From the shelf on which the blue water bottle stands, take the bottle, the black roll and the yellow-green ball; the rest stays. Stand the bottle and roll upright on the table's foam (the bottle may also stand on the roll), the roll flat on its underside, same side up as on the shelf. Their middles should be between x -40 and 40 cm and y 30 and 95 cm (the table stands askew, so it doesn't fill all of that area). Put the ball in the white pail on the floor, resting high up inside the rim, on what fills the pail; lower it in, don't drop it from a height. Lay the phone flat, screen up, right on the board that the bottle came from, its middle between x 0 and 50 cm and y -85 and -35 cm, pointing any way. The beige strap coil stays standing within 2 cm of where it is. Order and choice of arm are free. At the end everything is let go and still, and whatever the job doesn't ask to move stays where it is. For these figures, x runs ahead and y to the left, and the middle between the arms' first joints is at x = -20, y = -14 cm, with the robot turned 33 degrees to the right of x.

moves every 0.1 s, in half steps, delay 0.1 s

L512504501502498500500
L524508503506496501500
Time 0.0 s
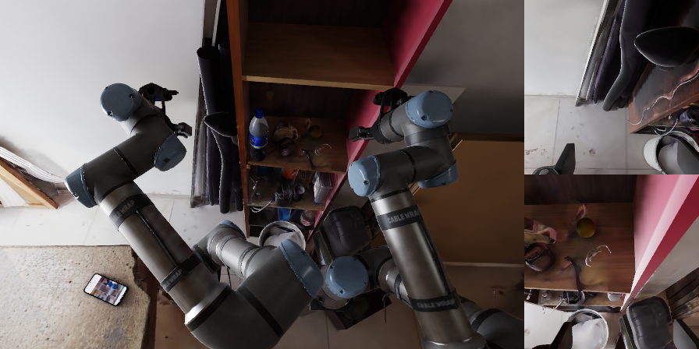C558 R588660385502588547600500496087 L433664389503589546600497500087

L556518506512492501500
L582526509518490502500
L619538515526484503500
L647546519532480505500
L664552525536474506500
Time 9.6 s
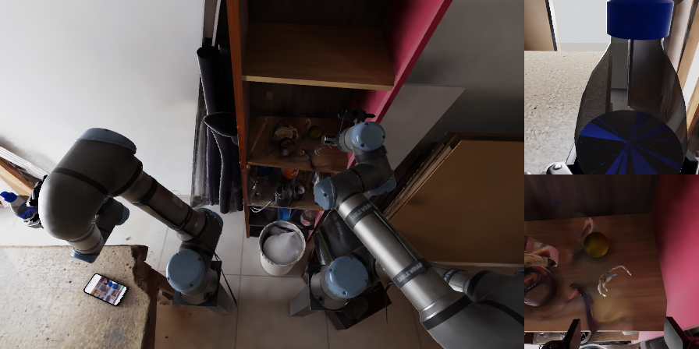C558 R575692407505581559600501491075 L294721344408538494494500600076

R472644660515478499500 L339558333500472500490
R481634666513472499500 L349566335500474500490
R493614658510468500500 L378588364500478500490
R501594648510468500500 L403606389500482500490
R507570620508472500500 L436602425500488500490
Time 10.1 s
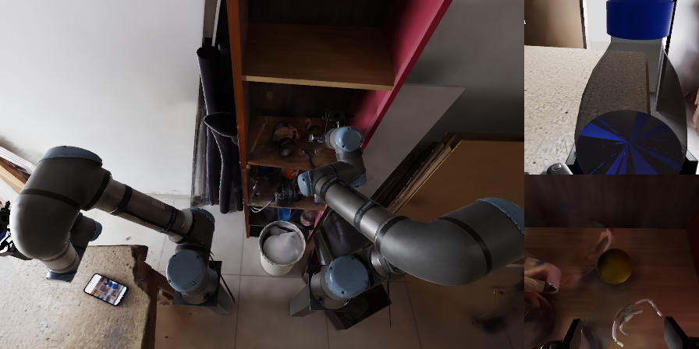C558 R570712431498576565600500502075 L270730320409538481480500598076

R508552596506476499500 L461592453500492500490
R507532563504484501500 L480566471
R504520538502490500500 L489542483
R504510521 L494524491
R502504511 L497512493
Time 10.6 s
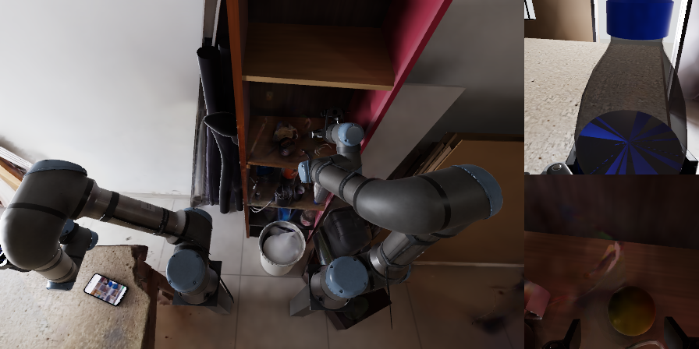C558 R571720444491574566599500513075 L264742313410538478476500597076

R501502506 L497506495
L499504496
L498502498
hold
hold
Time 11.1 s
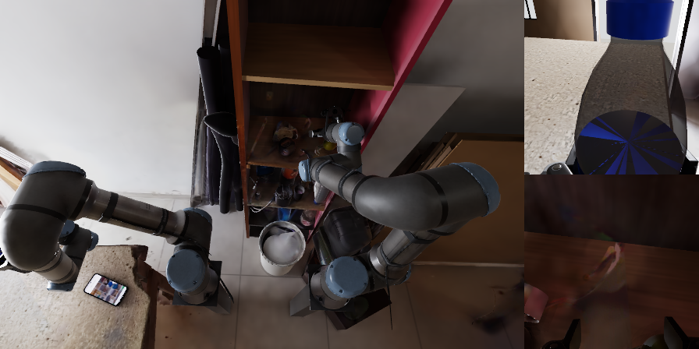C558 R571720445490574566599500514075 L264743312410538477475500597076

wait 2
R504496489500504498500 L500508500
R510494480501510496500 L500516500
R524490454500522490500 L500526500
R537490432501532486500 L500534500
R546492416500540482500 L500536500
R553498405500544480500 L500538500
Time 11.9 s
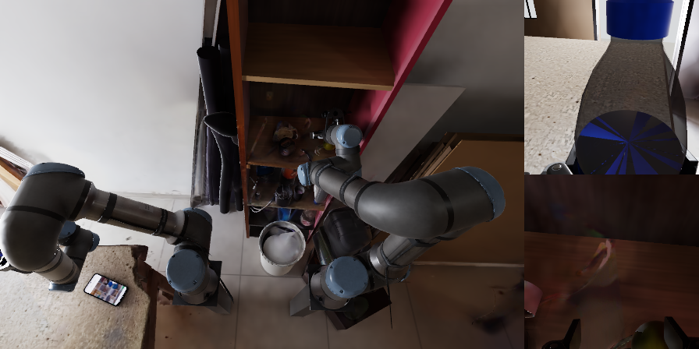C558 R573719441498574567600497506075 L264746312410538477475500597076

R547502414502540482500 L500528500
R540504427501534484500 L500520500
R527504449500522490500 L502510500
R517502467499514494500 L502506502
R510502482501508496500 L500502502
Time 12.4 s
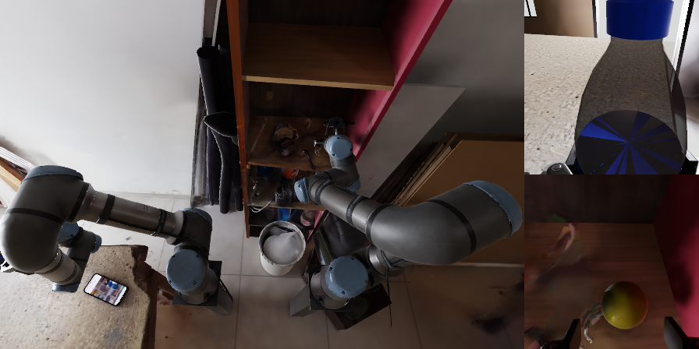C558 R580719430517574566599488487075 L264749312410538477475500597076

R504502491
R503502495
hold
hold
hold
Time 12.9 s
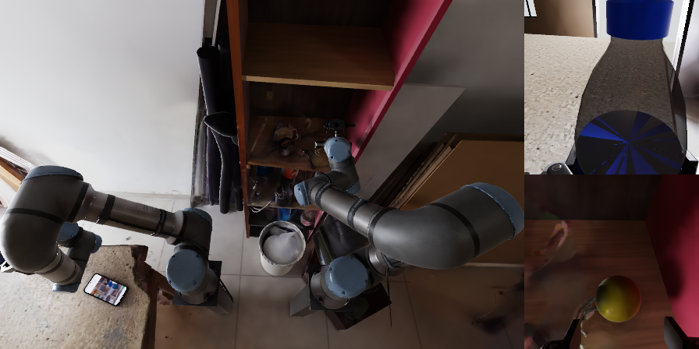C558 R581720428520573565598487485075 L264750312410538477475500597076

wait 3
R501508506
R503516513
R508536530
R513552544
R516566559
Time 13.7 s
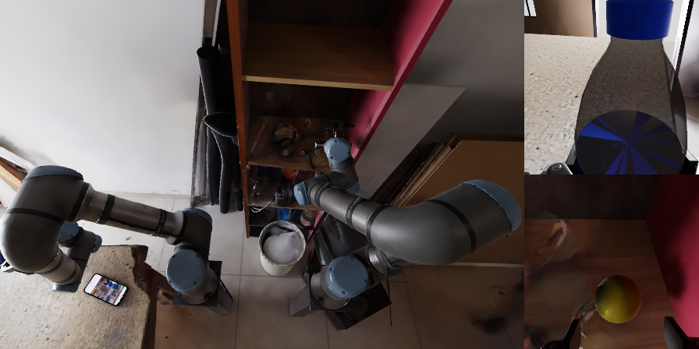C558 R581721429520573565598487485075 L264750312410538477475500597076

R519574565
R519574565
R518568561
R516556550
R512546541
